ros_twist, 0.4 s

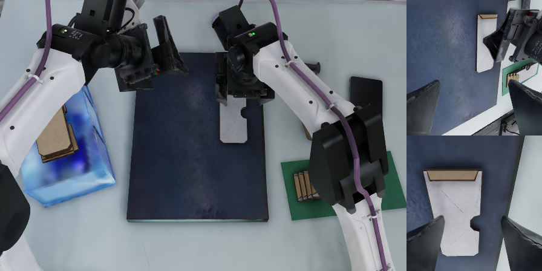R 438 -77 52, 28 -3 -96, 1 -100 3, 70. L 421 84 177, 42 -51 -75, 3 -82 57, 84. Camera -4 2 880, 39 1 -92, 2 -100 0

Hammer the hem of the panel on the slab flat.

right_twist: {linear: {x: 0.008, y: -0.138, z: 0.006}, angular: {x: 0.01, y: 0.00, z: 0.10}}
right_gripper: {position: 0.070}
left_twist: {linear: {x: 0.000, y: 0.000, z: 0.000}, angular: {x: 0.00, y: 0.00, z: 0.00}}
left_gripper: {position: 0.084}
